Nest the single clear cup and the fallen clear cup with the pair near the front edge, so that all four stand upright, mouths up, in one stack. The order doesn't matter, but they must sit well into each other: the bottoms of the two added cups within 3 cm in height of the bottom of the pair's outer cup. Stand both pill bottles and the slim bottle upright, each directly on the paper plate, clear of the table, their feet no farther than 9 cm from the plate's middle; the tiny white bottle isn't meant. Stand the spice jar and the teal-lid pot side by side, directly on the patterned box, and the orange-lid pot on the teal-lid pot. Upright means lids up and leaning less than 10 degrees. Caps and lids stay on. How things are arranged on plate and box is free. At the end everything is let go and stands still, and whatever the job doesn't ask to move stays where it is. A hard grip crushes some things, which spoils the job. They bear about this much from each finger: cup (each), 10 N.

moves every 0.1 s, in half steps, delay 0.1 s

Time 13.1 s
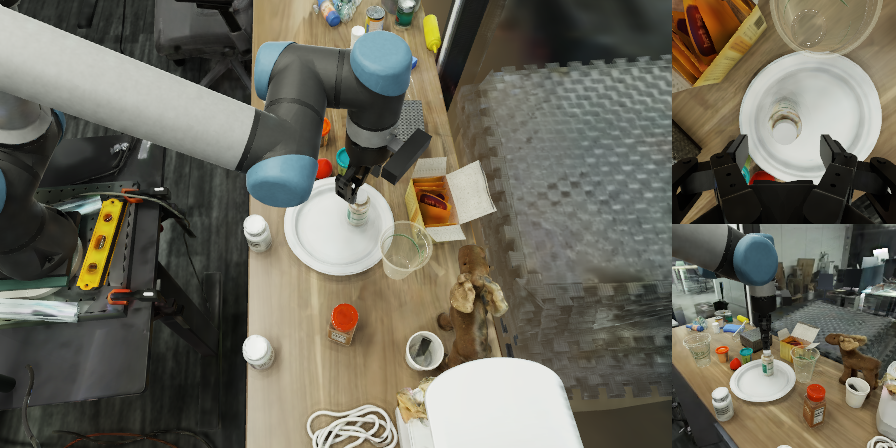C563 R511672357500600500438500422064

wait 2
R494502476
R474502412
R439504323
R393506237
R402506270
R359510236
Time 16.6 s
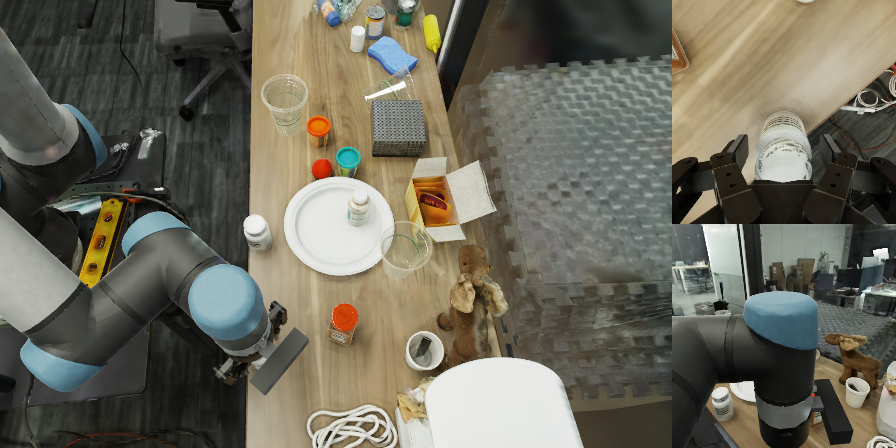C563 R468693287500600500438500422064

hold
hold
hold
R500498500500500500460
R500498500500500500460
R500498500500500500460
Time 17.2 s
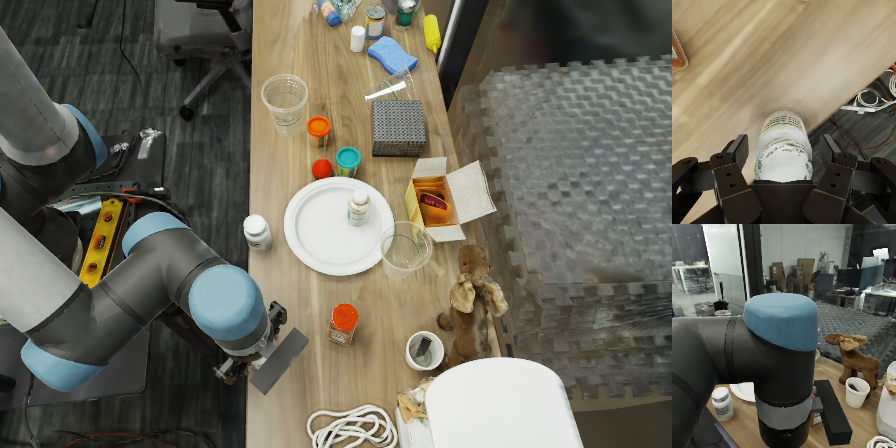C563 R467693287500600500438500422064

hold
R501498499500500500460
R501498499500500500460
R501498499500500500460
R501498499500500500460
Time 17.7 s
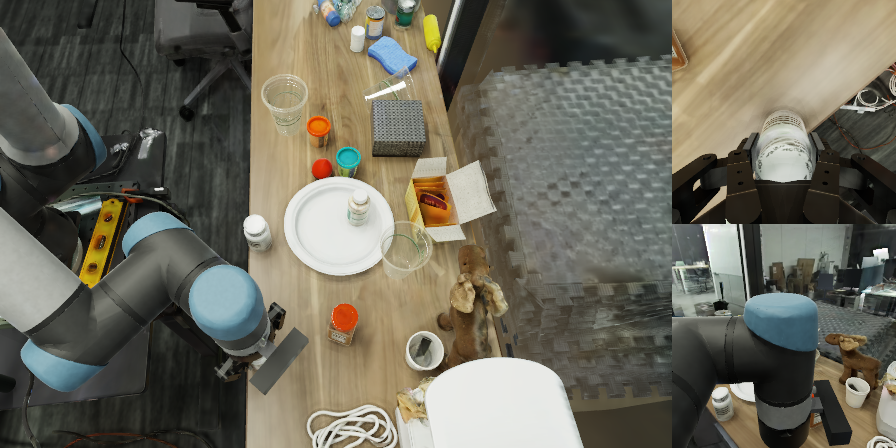C563 R467693287500600500438500422043

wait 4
R500452500
R500404500
R500408500
R500424500
R500454500
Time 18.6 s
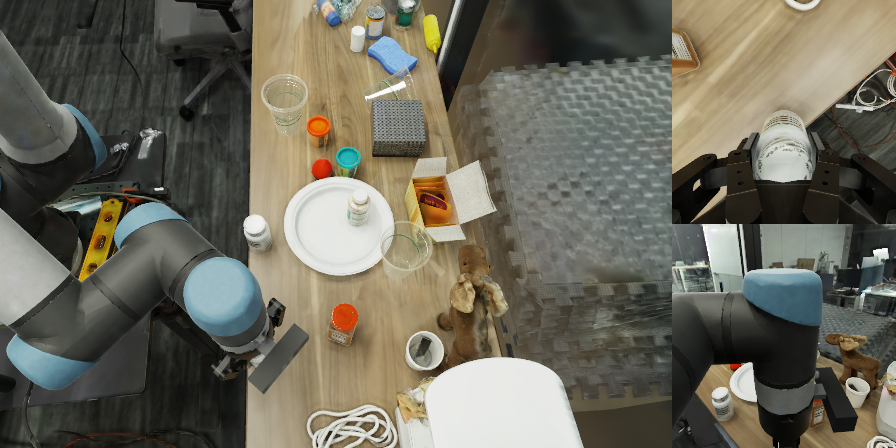C563 R468686287500600500438500422043

R500476500
R500488500
R500494500
hold
hold
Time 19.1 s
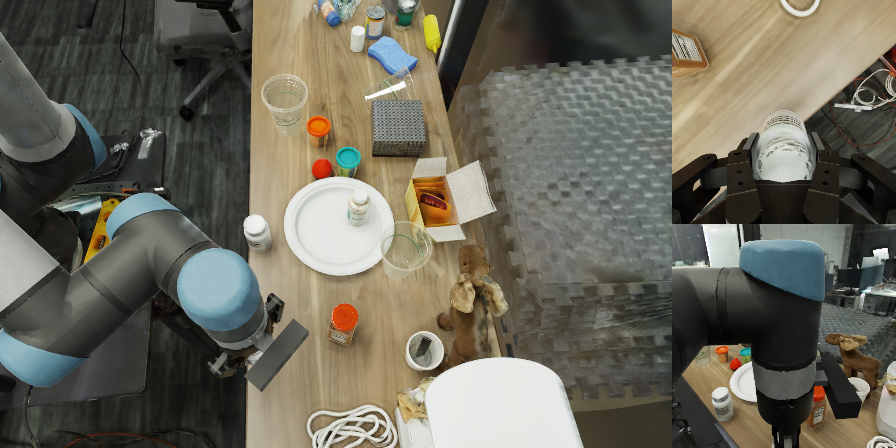C563 R468681287500600500438500422043

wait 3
R511502517
R541502560
R579504626
R614506701
R598506678
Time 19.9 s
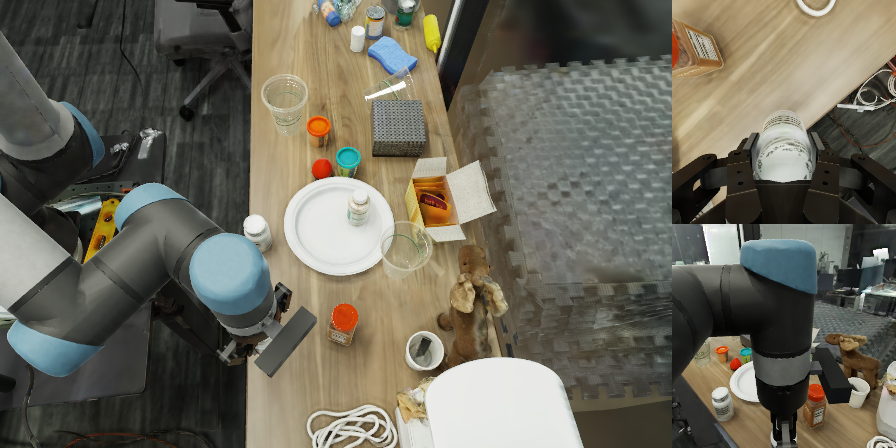C563 R472681294500600500438500421043

R605508732
R597510770
R574510725
R562510748
R545510739
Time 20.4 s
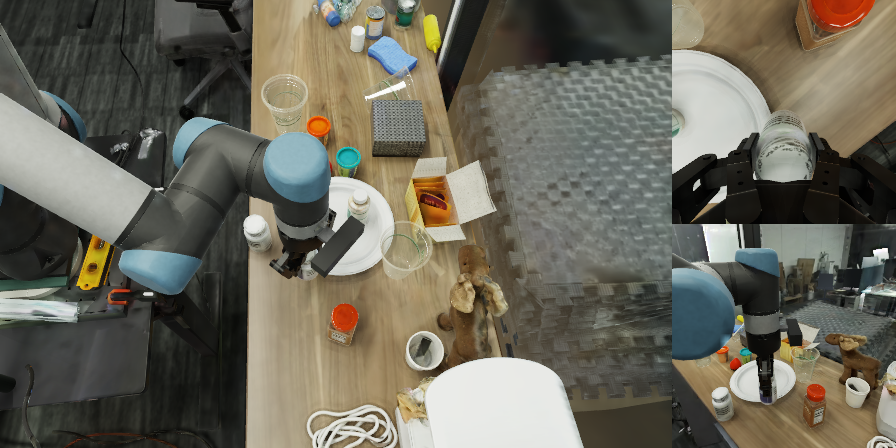C563 R488682328500600500438500421043

R532510704
R519508650
R509508594
R503506550
R501506524
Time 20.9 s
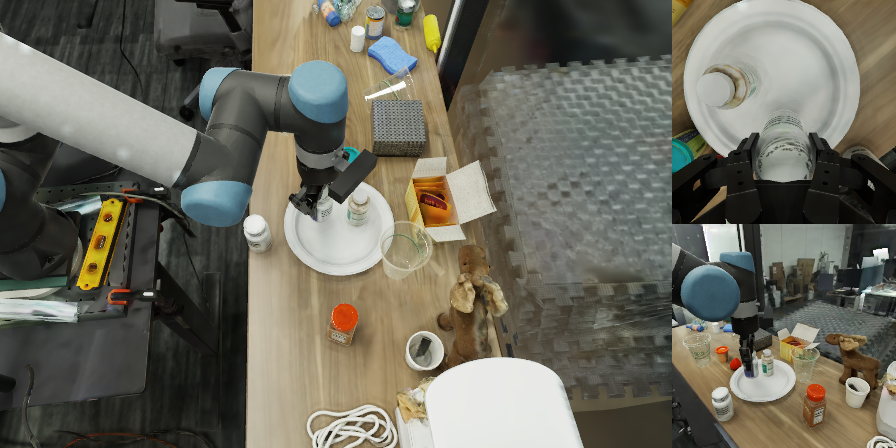C563 R492682354500600500438500421043

R501506510
R500504506
R499504501
hold
hold
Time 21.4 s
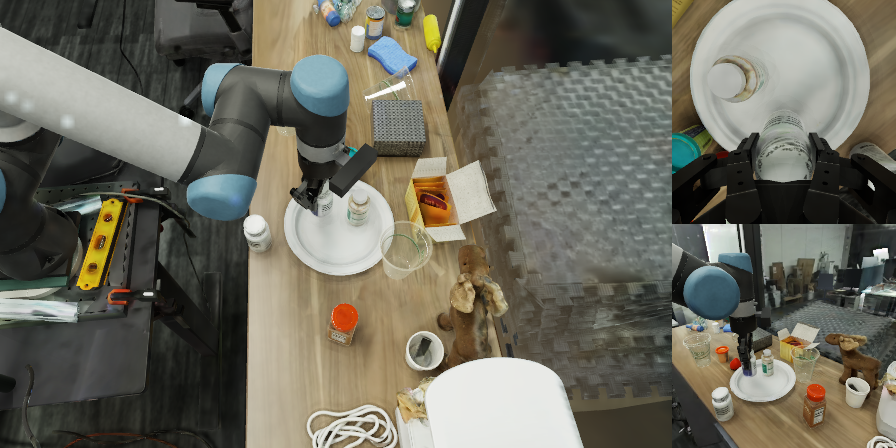C563 R493683357500600500438500422043

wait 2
R501520499
R501556499
R501574499
R499566499
R499548499
R499528499
R499514499
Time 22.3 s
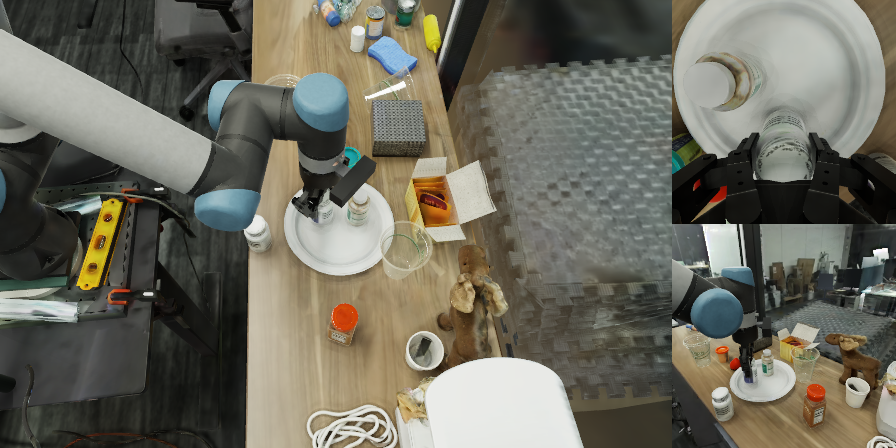C563 R493690357500600500438500422043

R499506499
hold
hold
hold
hold
R500500500500500500521
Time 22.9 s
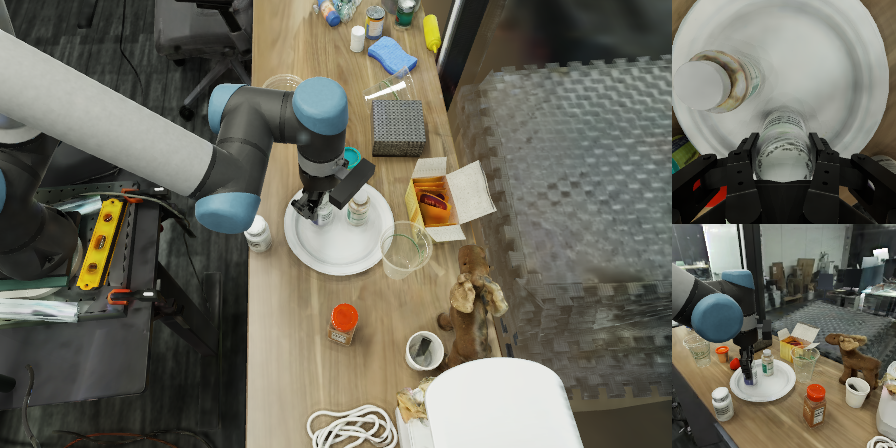C563 R493692357500600500438500422043

R500500500500500500521
R500500500500500500521
R500500500500500500521
R500500500500500500518
hold
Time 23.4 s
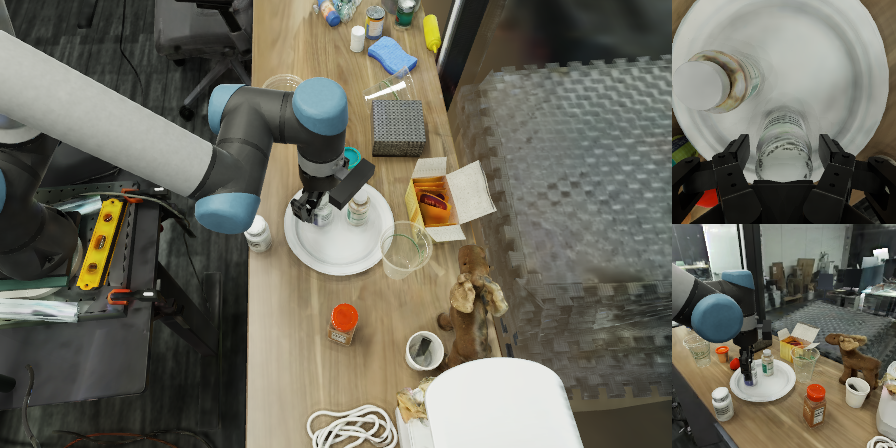C563 R493692357500600500438500422063

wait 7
R500466500
R500434500
R500402500
R503378500
R503400500
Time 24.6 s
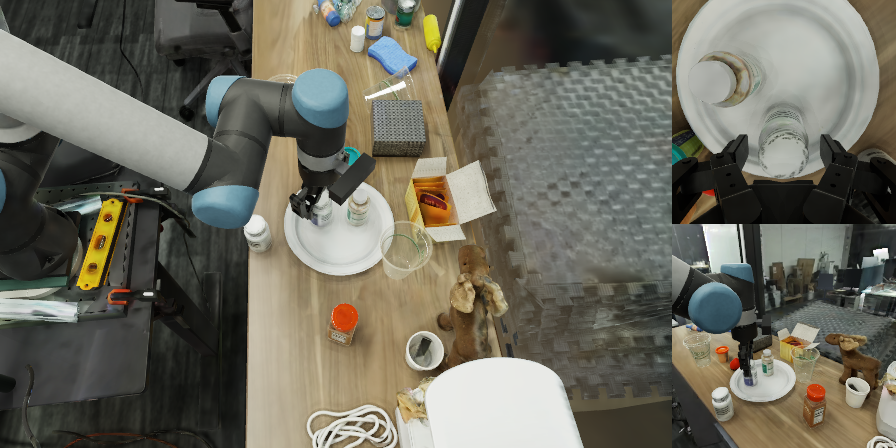C563 R492688357499600500438500422064

R503426500
R503454500
R503474500
R503484500
R503490500
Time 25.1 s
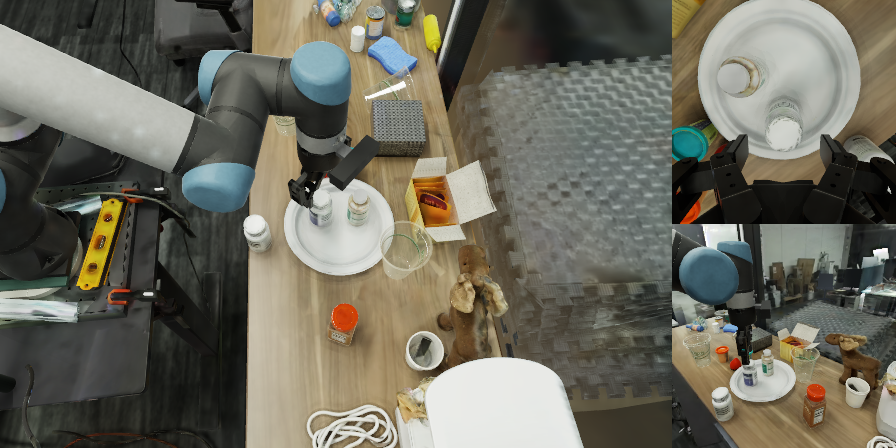C563 R492677357499600500438500422064

R500496500
hold
hold
hold
R500504500
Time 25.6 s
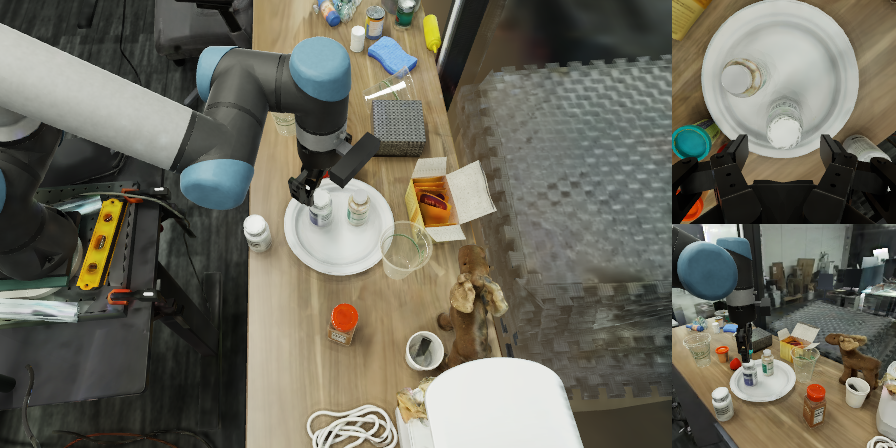C563 R493675357500600500438500422064

R500504500
R499504501
R499504501
R499504501
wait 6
R483496488
R442492462
R386488432
R338490411
R315496408
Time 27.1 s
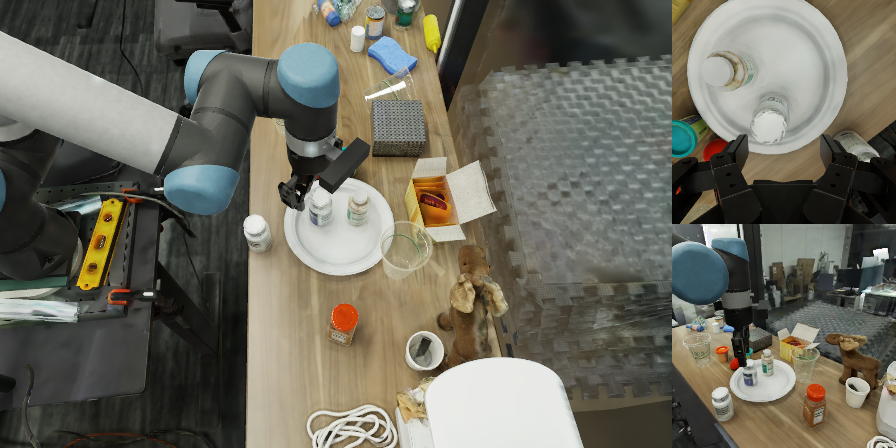C563 R486675353499600500438500422064

R334500424
R380502449
R424502470
R459500483
R480498491
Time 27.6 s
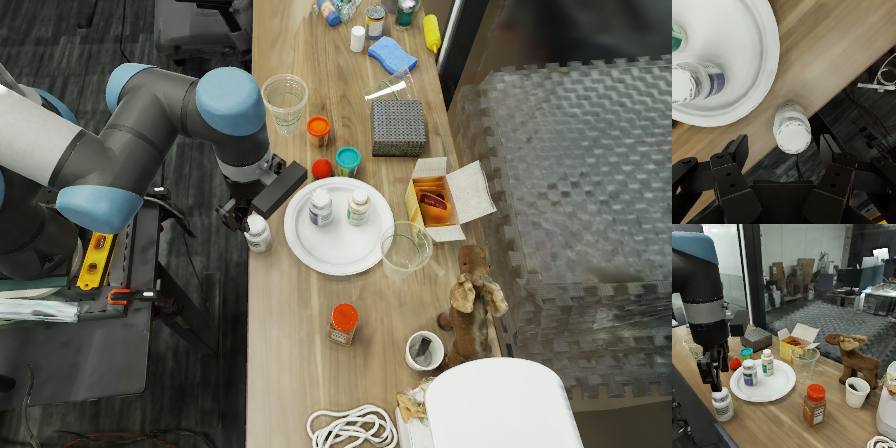C563 R465676343499600500438500422064

R492498494
R499496496
R500496497
hold
hold
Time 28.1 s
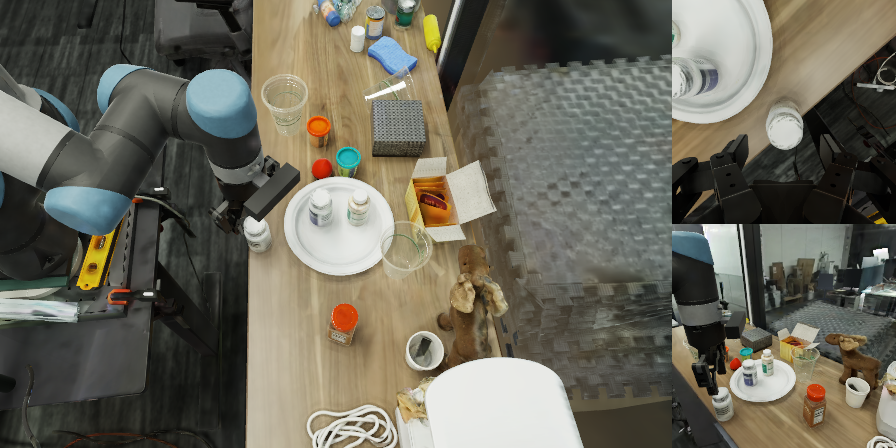C563 R463675342500600500438500422064

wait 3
R503524500
R504574499
R500622500
R496634501
R494608503
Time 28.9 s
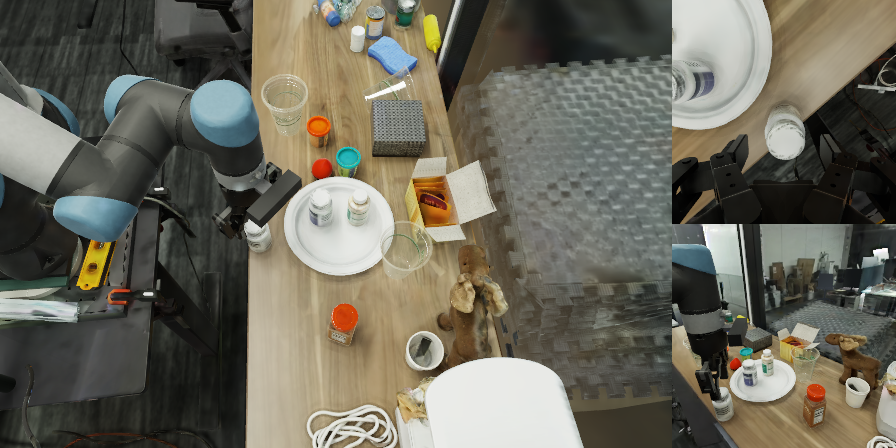C563 R464682342500600500438500422064

R491572503
R494540503
R496522501
R496512501
R496508501
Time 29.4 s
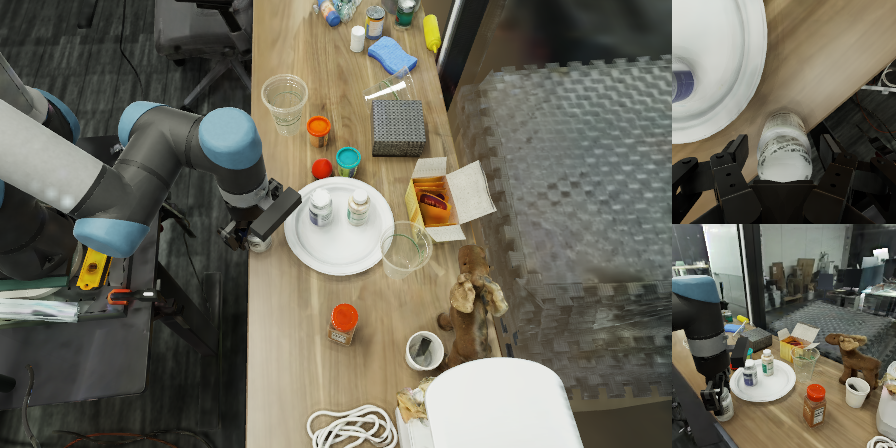C563 R463692342500600500438500422064

R497506500
R499502501
hold
hold
hold
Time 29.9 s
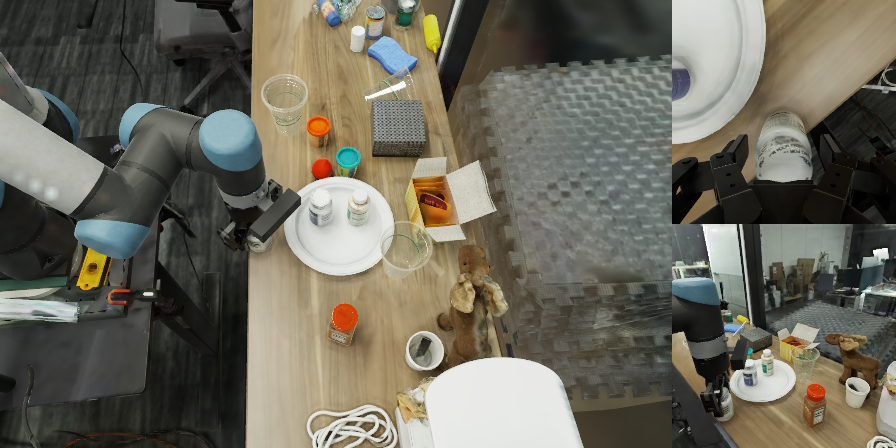C563 R463693342500600500438500422064

R500498500500500500460
R500498500500500500460
R500498500500500500460
hold
R503498500499500499460
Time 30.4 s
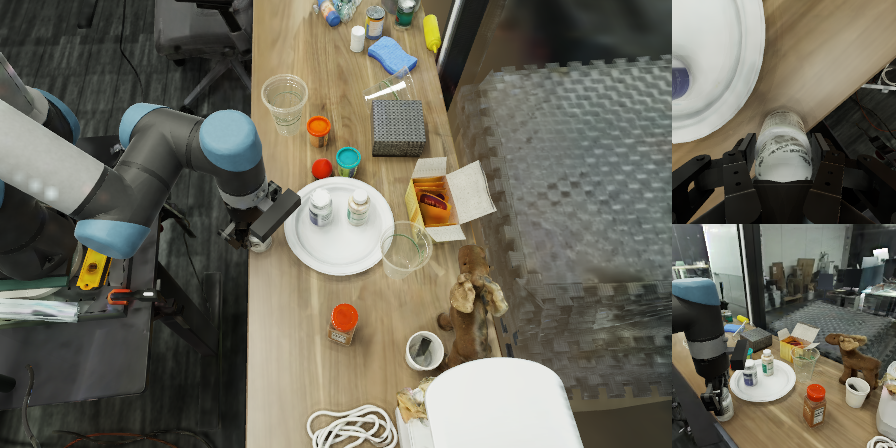C563 R463693342499600500438500422047

R503498500499500499460
R503498500499500499460
R503498500499500499460
hold
hold
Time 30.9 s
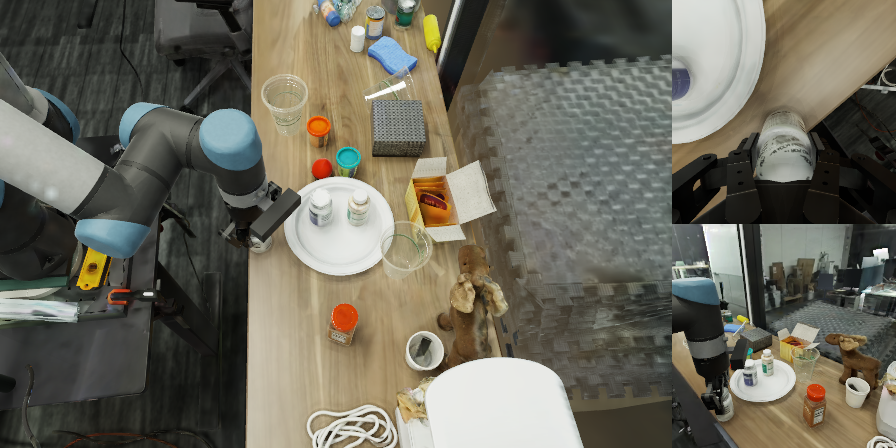C563 R463693342500600500438500422043

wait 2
R500452500
R499404499
R497408500
R497426500
R497454500
R499476499
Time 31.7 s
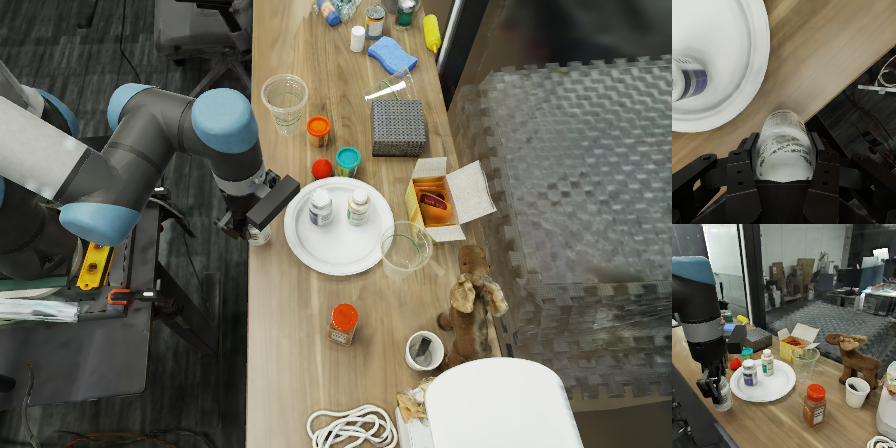C563 R463683342500600499438500422043

R500490500
hold
hold
hold
R500504500
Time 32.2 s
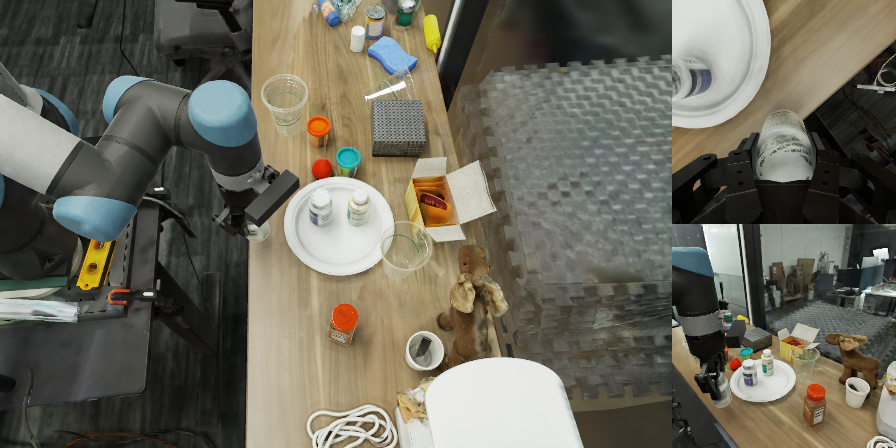C563 R463681342500600499438500422043

R500504500
R500504500
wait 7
R509498497501504501490
R533496497501514501490
R567494492500528500490
R608492488500544500490
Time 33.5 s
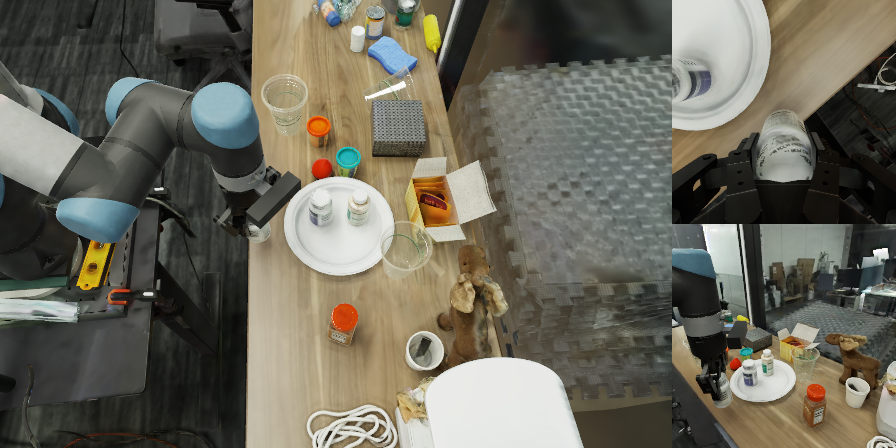C563 R464681342500600500437500423043

R642494486500558500490
R666498488500568500490
R676504490500572500490
R671510494500570500490
R651514499499562499490
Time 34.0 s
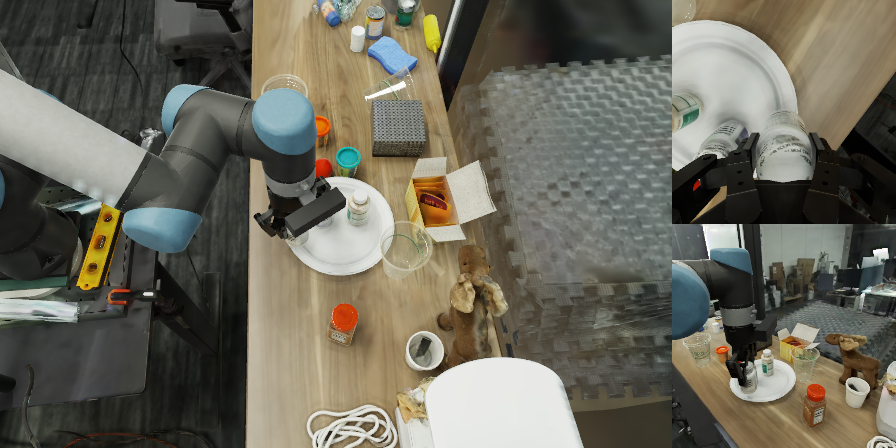C563 R482681340499600500419499441043

R617514501499548499490
R579510502499532499490
R547506503500520500490
R525502501500510500490
R513500502
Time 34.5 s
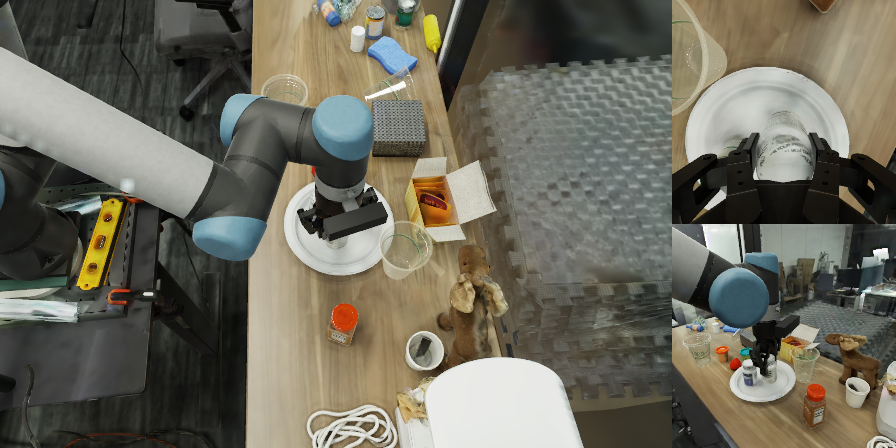C563 R500683340500600500406500465043

R507498502
R504498502
R503498503
hold
hold
